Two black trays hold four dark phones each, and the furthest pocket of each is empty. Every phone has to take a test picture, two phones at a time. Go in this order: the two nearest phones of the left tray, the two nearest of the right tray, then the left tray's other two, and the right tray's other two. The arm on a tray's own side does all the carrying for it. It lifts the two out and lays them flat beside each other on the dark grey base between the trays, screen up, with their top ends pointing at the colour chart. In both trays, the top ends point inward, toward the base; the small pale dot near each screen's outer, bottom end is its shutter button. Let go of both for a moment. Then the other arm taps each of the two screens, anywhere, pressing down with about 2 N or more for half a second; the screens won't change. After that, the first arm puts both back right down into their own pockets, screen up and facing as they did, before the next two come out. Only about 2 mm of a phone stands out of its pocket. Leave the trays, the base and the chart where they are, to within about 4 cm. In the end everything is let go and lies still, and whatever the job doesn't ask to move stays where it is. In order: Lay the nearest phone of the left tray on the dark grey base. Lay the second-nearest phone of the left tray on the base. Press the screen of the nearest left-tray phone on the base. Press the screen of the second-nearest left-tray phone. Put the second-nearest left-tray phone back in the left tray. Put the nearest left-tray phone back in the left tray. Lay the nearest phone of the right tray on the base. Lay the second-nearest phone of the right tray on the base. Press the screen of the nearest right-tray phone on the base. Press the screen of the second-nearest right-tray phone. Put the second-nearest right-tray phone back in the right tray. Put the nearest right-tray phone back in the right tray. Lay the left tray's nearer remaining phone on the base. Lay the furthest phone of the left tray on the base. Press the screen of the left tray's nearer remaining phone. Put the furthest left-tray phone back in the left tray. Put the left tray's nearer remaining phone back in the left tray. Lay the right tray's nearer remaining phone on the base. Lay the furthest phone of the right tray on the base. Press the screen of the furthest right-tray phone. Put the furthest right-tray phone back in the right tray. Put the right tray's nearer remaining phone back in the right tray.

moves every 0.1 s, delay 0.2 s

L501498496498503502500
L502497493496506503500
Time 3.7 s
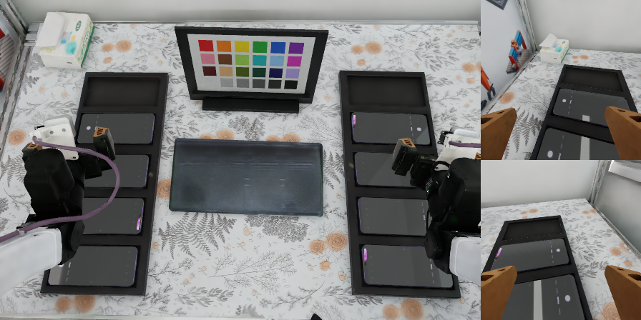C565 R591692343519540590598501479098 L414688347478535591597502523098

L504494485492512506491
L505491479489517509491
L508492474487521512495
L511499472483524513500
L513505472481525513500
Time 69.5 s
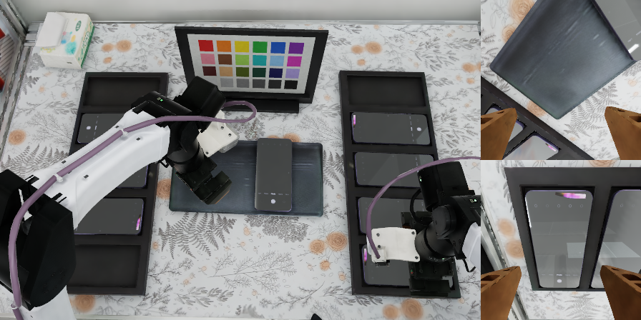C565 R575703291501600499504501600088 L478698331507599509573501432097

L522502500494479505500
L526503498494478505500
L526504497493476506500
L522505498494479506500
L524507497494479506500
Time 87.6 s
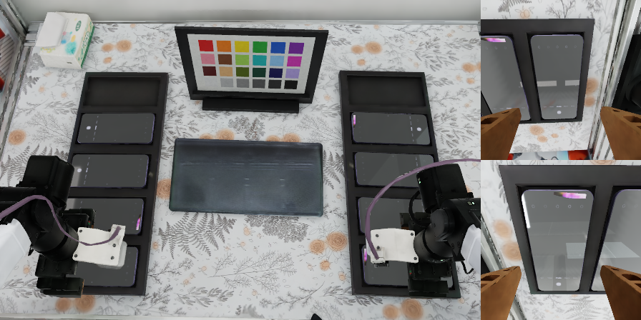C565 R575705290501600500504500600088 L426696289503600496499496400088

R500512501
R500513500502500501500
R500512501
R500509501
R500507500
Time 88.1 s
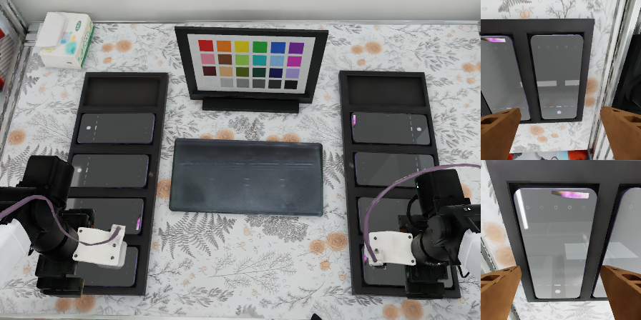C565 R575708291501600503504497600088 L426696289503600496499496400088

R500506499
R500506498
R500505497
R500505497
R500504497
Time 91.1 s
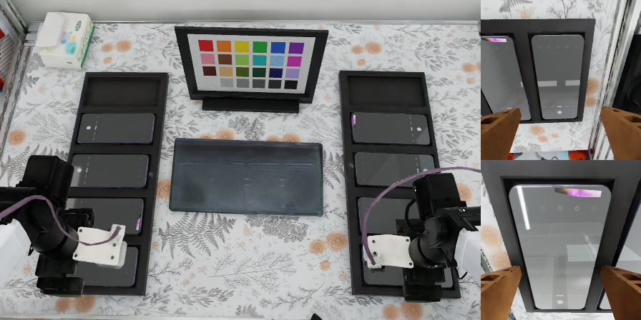C565 R575711290500600500504500600077 L426696289503600497499497400088

R500496499500500500488
R500496499500500500488
R500496499500500500488
R500497499
R500497500
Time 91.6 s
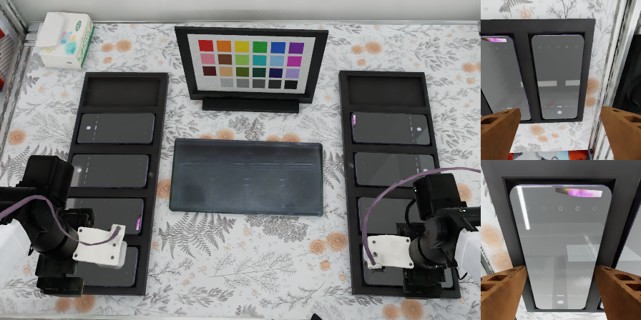C565 R575711290500600500504500600075 L426696289503600497499497400088

R500498501
R500498502
R500498502
R500498502
R500498502
R500499502
hold
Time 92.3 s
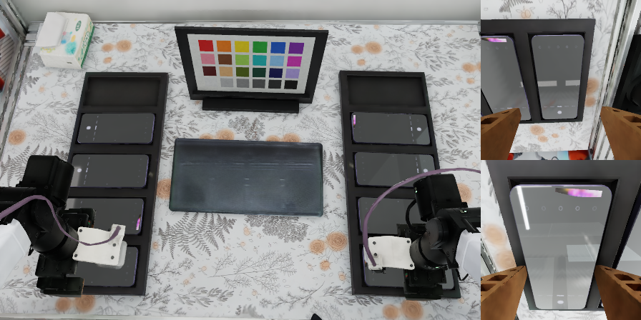C565 R575710289500600499504501600075 L426696289503600497499497400088

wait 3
R500496503503500500490
R500492505505500500490
R500486507507500500490
R500482507507500500490
R500478506506500500490
R500476504505500500490
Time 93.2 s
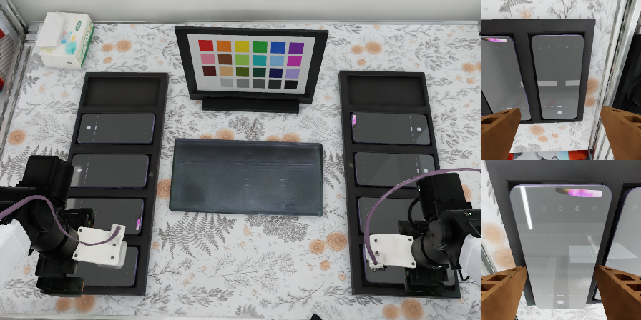C565 R575707291500600506504494600075 L426696289503600497499497400088

R493484505503504500490
R485493507501507500490
R473500511499514501490
R466502516498520501490
R470502518499522500490
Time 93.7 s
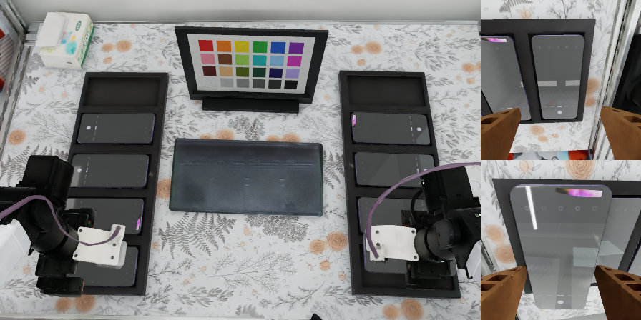C565 R570700294499599510506490599075 L426696289503600497499497400088

R470502522500526500490
R468501525501528499490
R469502526502525499490
R467502527503526500490
R466503527503527500490
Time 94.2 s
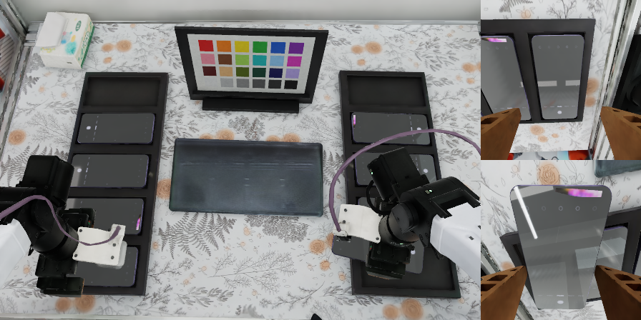C565 R557700299499600504527497596075 L426696289503600497499497400088

R468503526504524500490
R465504527504525500490
R464504527503526499490
R467505526503523499490
R466505525502524499490
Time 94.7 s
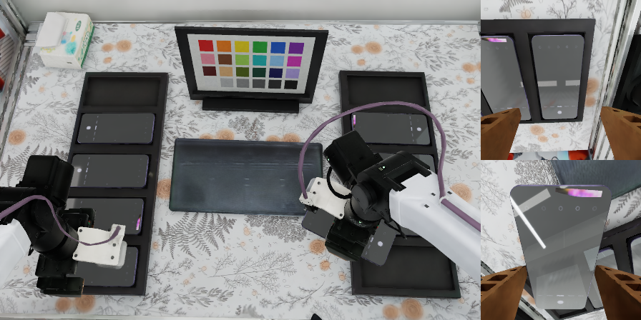C565 R544699307499600503551498586075 L426696289503600497499497400088

R466506522502525499490
R469506520501523499490
R468507518500523498490
R468507518499525498490
R470508516499522498490
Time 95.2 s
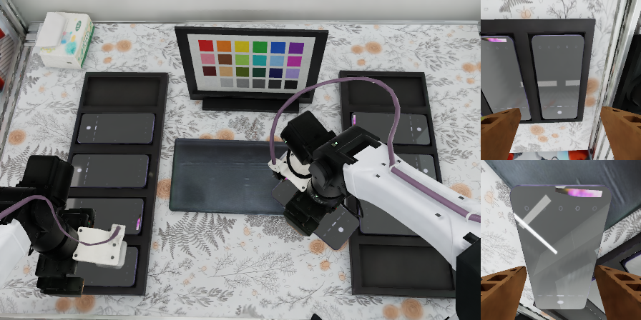C565 R530699316498600504570498571075 L426696289503600497499497400088

R468509515499523498490
R468509514498524497490
R470509513498522497490
R468510514498522498490
R468510513497524498490
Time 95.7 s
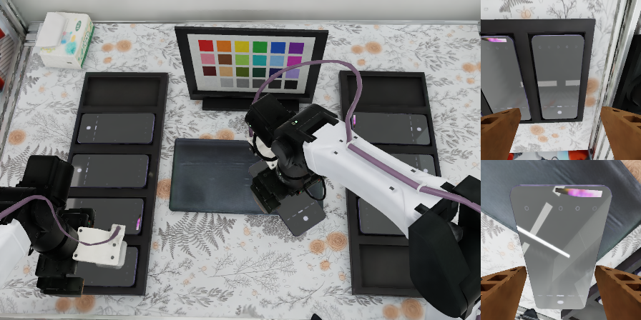C565 R516699324498600504586500551075 L426696289503600497499497400088

R471511511497522497490
R468513512497522498490
R468515510496523497490
R471515509496521497490
R470518508496521497490
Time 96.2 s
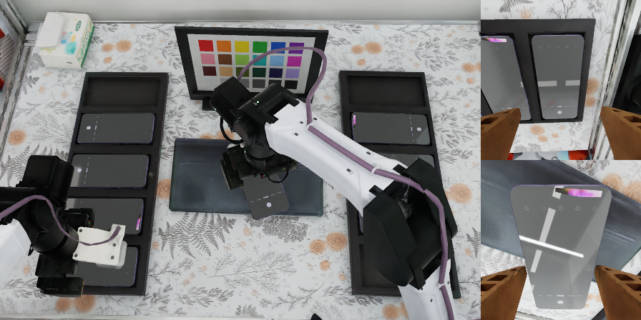C565 R503698332497600504596502529075 L426695289503600497499497400088

R474519505496520497490
R475519505496519497490
R481520501496516496490
R486521499495514495490
R491523496495511495490
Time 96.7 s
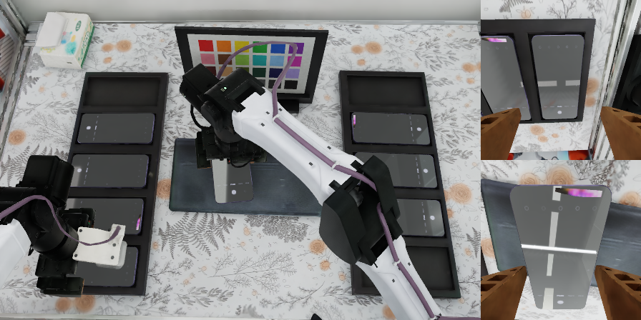C565 R490700339495600504600505508075 L426695289503600497499497400088

R494524495495509495490
R497524493495508494490
R496522494496506495490
R497522493496505495490
R498523492496503494490
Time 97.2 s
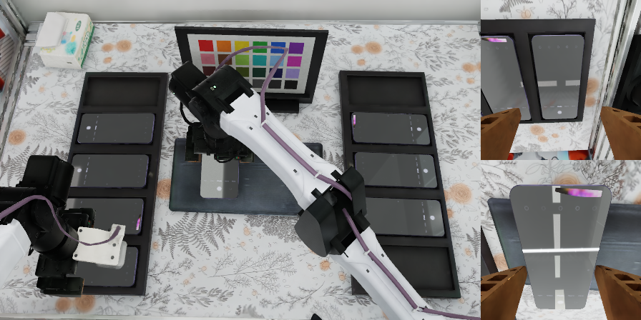C565 R487703341494600503600506498075 L426695289503600497499497400088

R498525494497502495490
R498525495498502495490
R498523496498501496490
R497519496498501496490
R497517496499501497490
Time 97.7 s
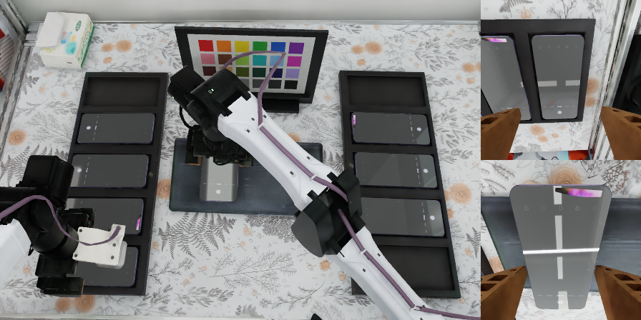C565 R487705340496600501600504496075 L426695289503600497499497400088

R497517496499501497490
R497517496499501497490
R497515497499501497490
R498510499
R499504502
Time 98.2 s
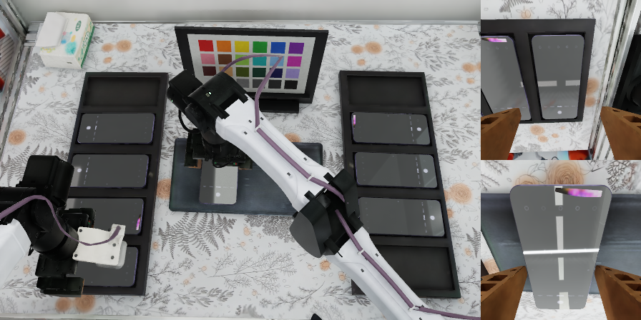C565 R486709338498600499600502496075 L426695289503600497499497400088

R500499504
R501498504
R501498504
R500498504
R500498503
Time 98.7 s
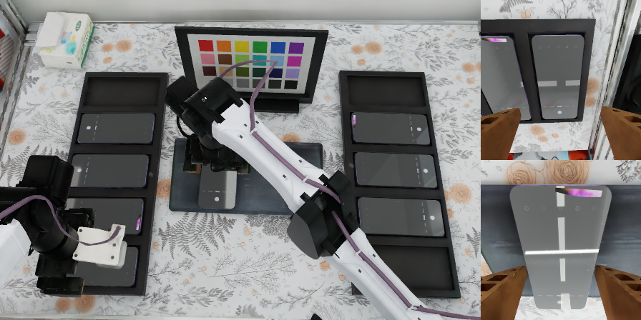C565 R486710338499600498600501495075 L426695289503600497499497400088

R500498503
R499499503
R499499502
R499499502
R499499501
hold
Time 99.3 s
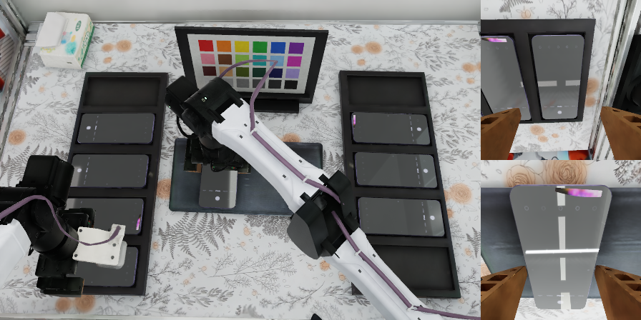C565 R486710338499600499600501495075 L426695289503600497499497400088

hold
R500502500
R501504500499500499490
R501507499
R502510498498500498490
R502512498497500498490
R503515497497500497490
R503517496497500497490
R503519496496500496490
R504520496496500496490
R504520496496500496490
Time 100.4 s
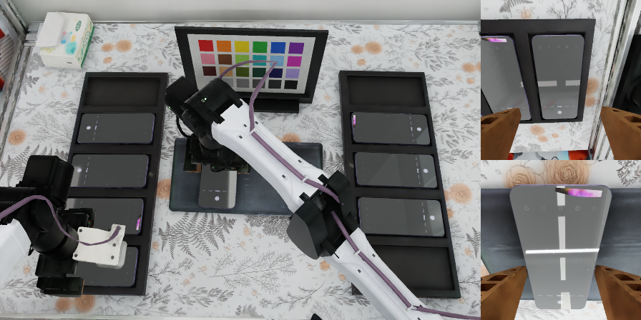C565 R486711338500600499600500495075 L426695289503600497499497400088

R504521496496500496490
R505524495495500495490
R505526494495500495490
R500500500500500500490
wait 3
R501502499500500500517
R501502499499500499517
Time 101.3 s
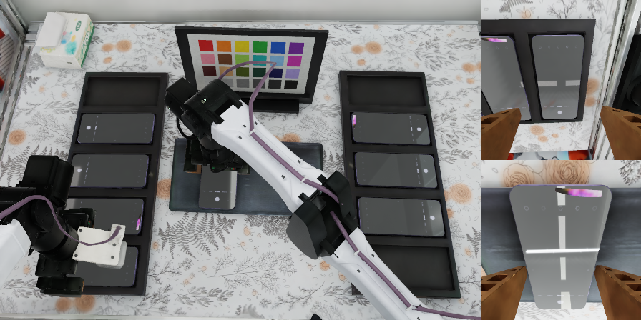C565 R486711338499600499600500495075 L426695289503600497499497400088

R501503499499500499513
R502505498
R502505498
R502505498
R502505498
R502504498
R502504498
R502504498
R501503498
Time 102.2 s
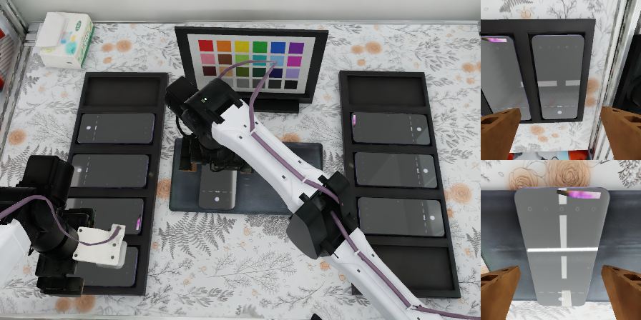C565 R486711339499600500600501495090 L426695289503600497499497400088

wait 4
R498489502502500502500
R497477504504500504500
R496466504506500506500
R494456505507500508500
R501457504506496506500
R503462503504496504500
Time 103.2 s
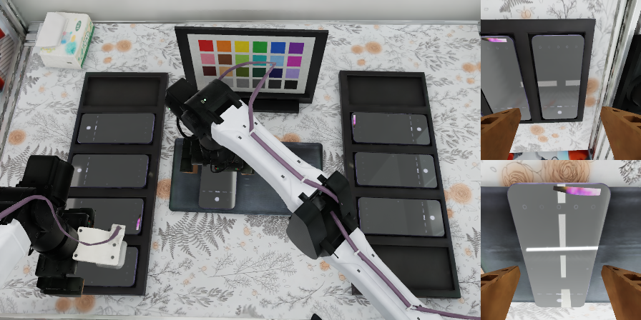C565 R486711339499600500600501495090 L426695289503600497499497400088

R505468499502496502500
R506471498502497502500
R505470499502498502500
R504468500503498503500
R503468500503499503500
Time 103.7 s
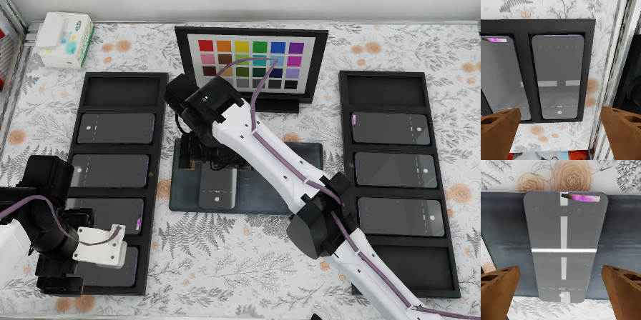C565 R485709339497600501600503497090 L426695289503600497499497400088

R504470500503499503500
R504476499
R505486497
R509498492497500497500
R509506490495500495500
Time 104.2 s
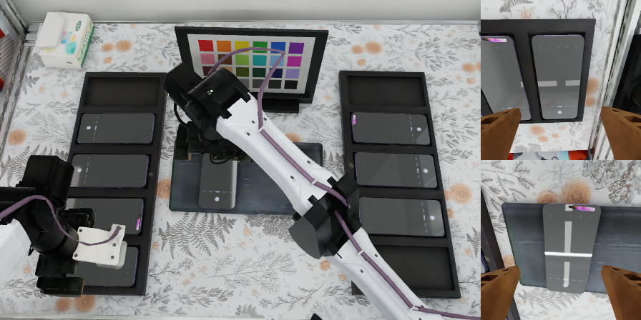C565 R484700342491599508600509499090 L426695289503600497499497400088

R509507490495500495500
R509507490495500495500
R509507490495500495500
R509507490495500495500
R509506490495500495500
R509506490495500495500
R508505491495500496500
R507502492496500497500
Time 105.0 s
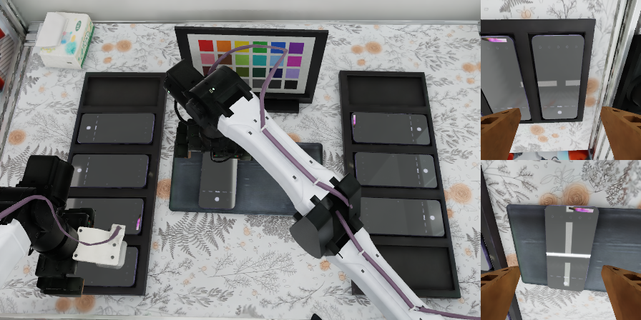C565 R484700341492599507600508499090 L426695289503600497499497400088

R506500493497500497500
R506498494498500498500
R506498494498500498500
R505497494
R505498494
